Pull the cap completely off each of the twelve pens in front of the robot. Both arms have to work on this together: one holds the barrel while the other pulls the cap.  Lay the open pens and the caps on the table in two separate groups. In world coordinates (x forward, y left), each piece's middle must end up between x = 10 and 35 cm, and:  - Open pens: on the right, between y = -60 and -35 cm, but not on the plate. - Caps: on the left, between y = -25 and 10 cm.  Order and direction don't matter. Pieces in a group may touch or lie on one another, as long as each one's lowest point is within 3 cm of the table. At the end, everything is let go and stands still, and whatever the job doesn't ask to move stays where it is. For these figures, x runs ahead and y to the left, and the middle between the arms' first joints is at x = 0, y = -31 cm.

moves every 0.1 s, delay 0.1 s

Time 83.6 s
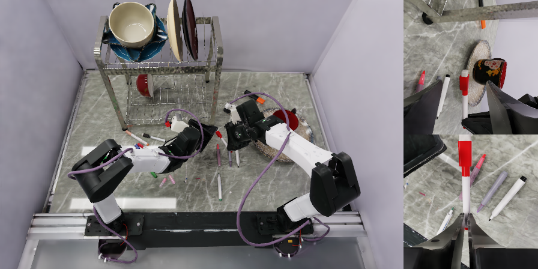C559 R531712362455584531582526550008 L515709378539540583539411525061

L509505502500498500500
L518510504500497500500
L520511507501497500500
L517508508501497500500
L508501508502496499460
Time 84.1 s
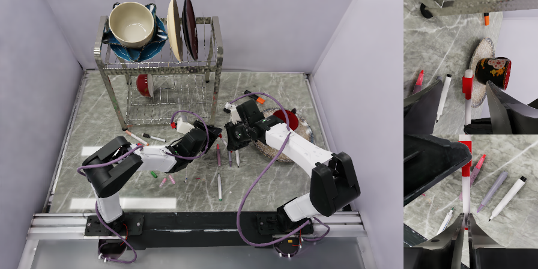C559 R531712363455584531582526550008 L521715378540542581540412526061

L504495509503496499460
L501494506503496499460
L499497504502497500478
L497498502501497501483
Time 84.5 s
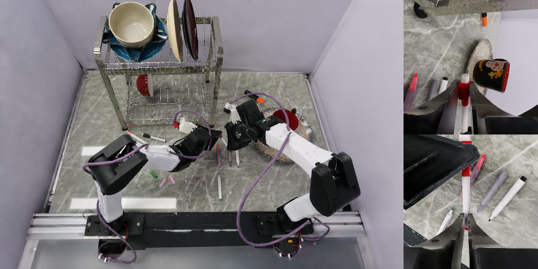C559 R531712363455584531582526550008 L522713380540540583538411525013

L496498500501497501488
L496498500501497501488
L496499500501497501488
R502501496498500499494 L493496503501496502490
R503501493496500498494 L490494506502494502490
R509502481491500496494 L481488514503489503490
R515503470485499493494 L471482523505484503490
R520504458480499490494 L462476529506480504490
R525503449476499488494 L453470537508475504490
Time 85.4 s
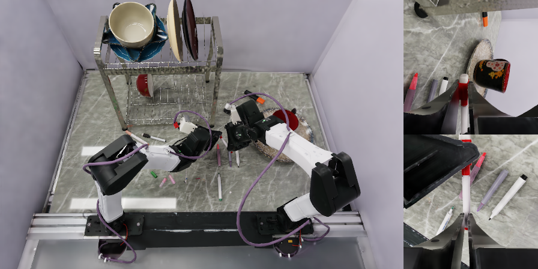C559 R531712361455585529583527550008 L522714380538541583539412526013

R530505442474499487494 L446467543509473504490
R528500445478499489494 L451467538509477503490
R526497449485499493494 L459476535506484503490
R527495450491499496494 L462485535504490503490
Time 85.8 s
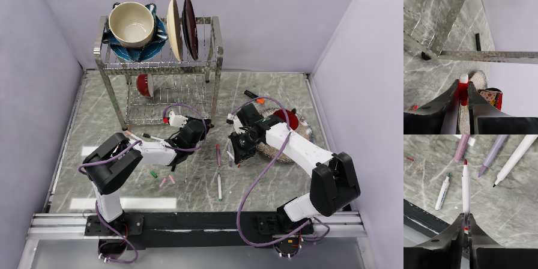C559 R538715348466593509586527544008 L510708391519536591535411528013

R520499455498505495494 L465492525496494508490
R512502462504511493494 L468500512489496514490
R500508473508517490494 L475508492482499519490
R494512483512522489494 L476512478479500521490
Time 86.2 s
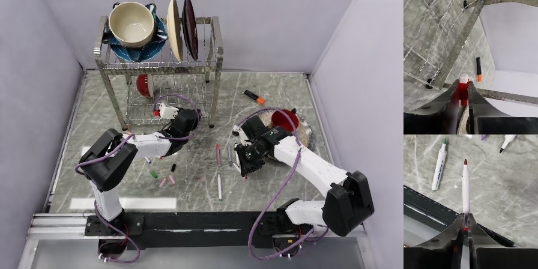C559 R542715333471595510588522542008 L499707401507541591538415536013

R489513493515526490494 L473515470477500522490
R488513499518528491494 L471517466476500523490
R488512502520529493494 L469519465475500523490
R488512505522530494494 L467519464474499523490
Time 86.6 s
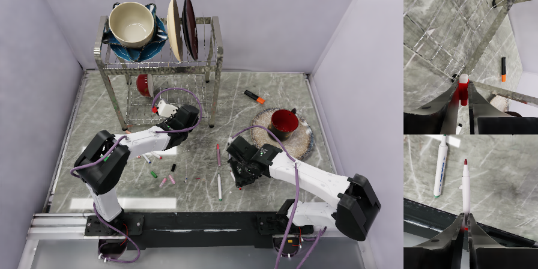C559 R537720328483595526595509530008 L494712395499559581551431552013

R489516505521529495494 L466517463474499523490
R489519506520527496494 L466516462474499523490
R493526507516521497494 L466519461473499523490
R496529509512516499494 L465524459472499523490
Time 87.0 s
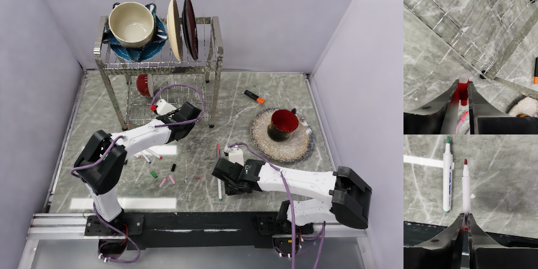C559 R531727325494591542599501513008 L489714388488573567561452563013

R500525511509511500494 L464529458471500523490
R502518511507508500494 L463529457470500523490
R502509511506505501514 L464528457471500522490
R503505510506504500515 L465526459473500520490
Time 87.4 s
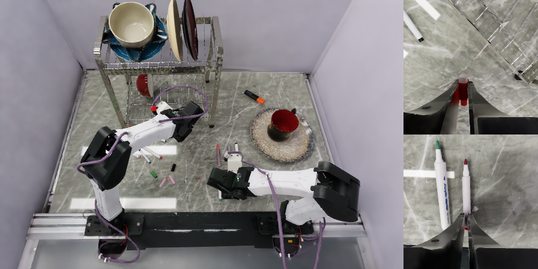C559 R531734326496589545600501506008 L483721380475583549567478571013

R506503508505503499513 L468530464480500516490
R507501507504503497500 L471534469486500512490
R508495507504503497500 L477530478491500508490
R508489506504503496500 L481528483493500507490
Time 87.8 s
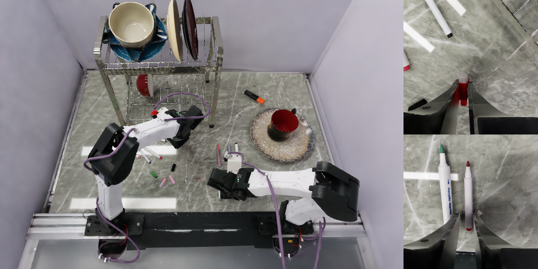C559 R530735327494588546600503506021 L479728374468586539569493572013

R508478506504502496500 L488520491495500505514
R508467506504502496500 L490515494496499505512
R506462507504503498500 L488511492496500505511
R507464507504503498500 L487508490495500505500
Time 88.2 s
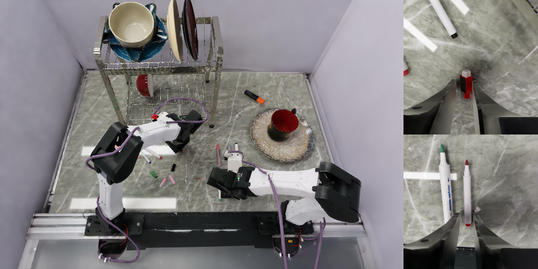C559 R530731327495588546600503505021 L479733373468587538569494572025

R511477505503503496500 L486498490496500505500
R513486504503502494500 L485491489495500506500
R511491504503502495500 L481479489495498506500
R509491505503502496500 L477467489496497505500
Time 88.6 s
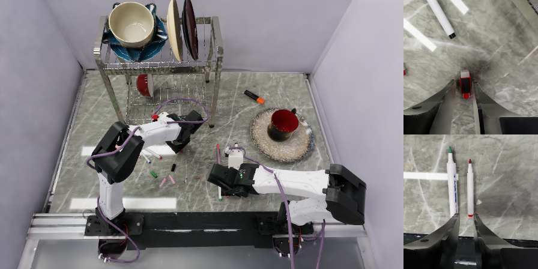C559 R530726327495589546600503505021 L479733373467587537569495572025

R507490507504502497500 L465466491496495505521
R506490507504502497500 L453469490497493504521
R505491506504502498500 L444478489496493504515
R503493504503502499500 L441489486495493505500
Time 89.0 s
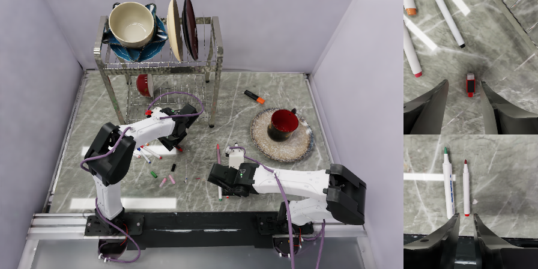C559 R531725328497588548600500505021 L471724375466587536563492577045

R503497503 L441498482493495506500
L444501483493495505500
L446500485494496504500
L447497487496496503500
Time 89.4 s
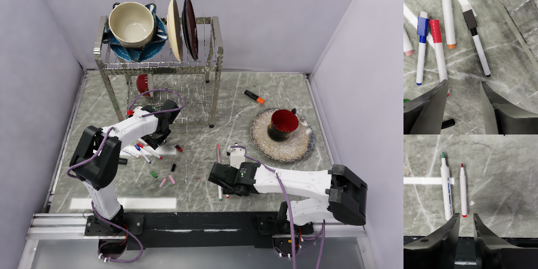C559 R532724328499587550600499504021 L455725374461587529555497583045

L448497488497496503500
L449497488497497503500
L450499488496497503500
L451499487496497503500
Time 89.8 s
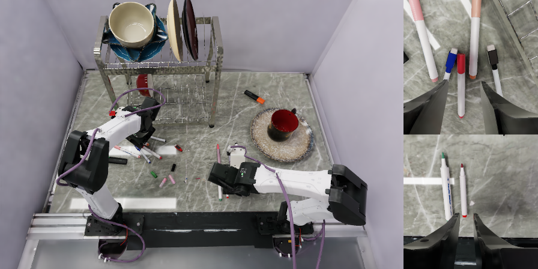C559 R532724328499587550600499504021 L442724374459587527549496587045

L452500487496497503500
L452500487496497503500
L454504487496497503500
L458507488496497503500
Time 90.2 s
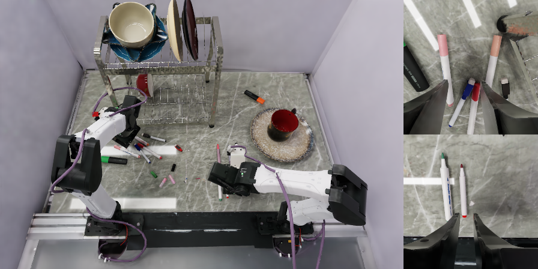C559 R532724328499587550600499503021 L425725375456587524541496591045

L470507487496499503500
L480512489496501502500
L487516489496502502500
L489520489495502501500
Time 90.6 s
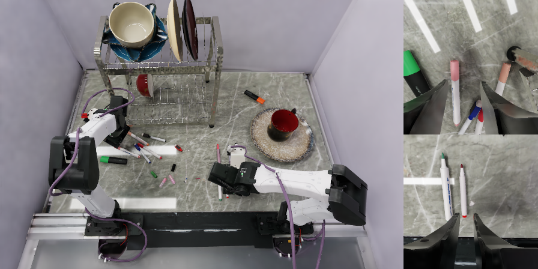C559 R532724328499587550600500503021 L418727375455586524539495592045

L490521488494502501500
L492519488494502501500
L494518487494502502500
L495516486494502502500
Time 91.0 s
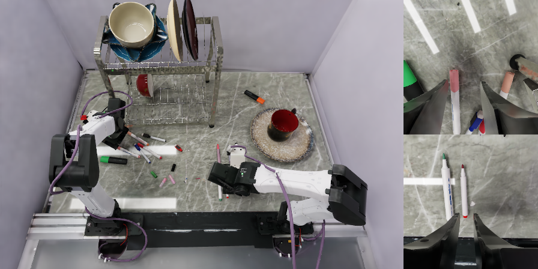C559 R532724329498587550600500503021 L416731376455586524539495592045

L496517486494501502500
L496517485493501502500
L496516485493501502500
L496513485493501502500
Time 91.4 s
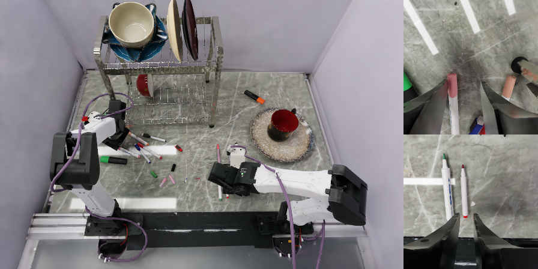C559 R532724329498587550600500503021 L416733376455586524539494592045

L496510484494501502500
L496509483493501502500
L496508483493501501500
L496507483493501502500
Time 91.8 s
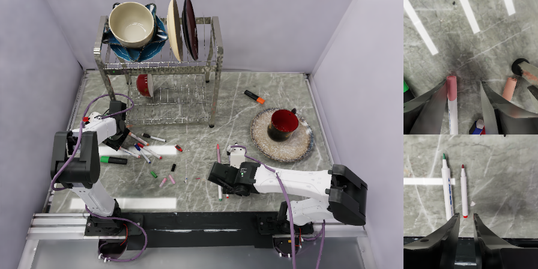C559 R532724329498587550600500503021 L416734377455586525539494592045

L496507483493501502500
L496507484493501501500
L496507484494501501500
L497506485494500501500
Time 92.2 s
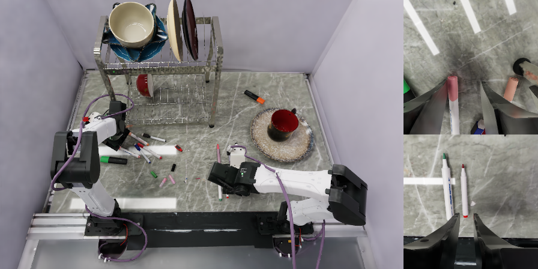C559 R532724328498587550600500503021 L416735376455586525541495591045

L497506485494499501500
L497506486494499501500
L497506487494499501500
L497506487495499501500
L497506487495499501500
L497506487495499501500
L498506487495499501500
